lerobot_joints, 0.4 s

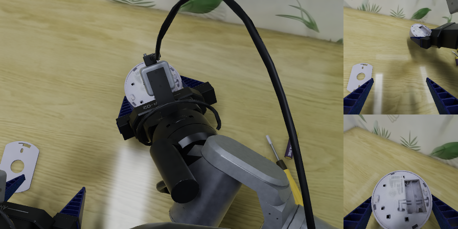R joints -37 -15 56 -87 7 48 -41, 457 77 61, 71 40 -58, 49 -87 1, 97. L joints 42 27 -8 -141 25 32 83, 263 207 117, 78 -26 -57, -13 -96 25, 103. Camera 123 10 885, 33 4 -94, 11 -99 0
{"right_j1.pos": -37.4, "right_j2.pos": -15.2, "right_j3.pos": 56.4, "right_j4.pos": -87.2, "right_j5.pos": 6.7, "right_j6.pos": 48.3, "right_j7.pos": -41.1, "right_grip.pos": 93, "left_j1.pos": 42.4, "left_j2.pos": 27.1, "left_j3.pos": -8.0, "left_j4.pos": -140.5, "left_j5.pos": 25.4, "left_j6.pos": 31.5, "left_j7.pos": 82.6, "left_grip.pos": 100}

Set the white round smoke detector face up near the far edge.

{"right_j1.pos": -38.6, "right_j2.pos": -16.1, "right_j3.pos": 57.5, "right_j4.pos": -88.2, "right_j5.pos": 6.3, "right_j6.pos": 49.0, "right_j7.pos": -39.5, "right_grip.pos": 54, "left_j1.pos": 42.4, "left_j2.pos": 27.1, "left_j3.pos": -8.0, "left_j4.pos": -140.5, "left_j5.pos": 25.4, "left_j6.pos": 31.5, "left_j7.pos": 82.6, "left_grip.pos": 100}
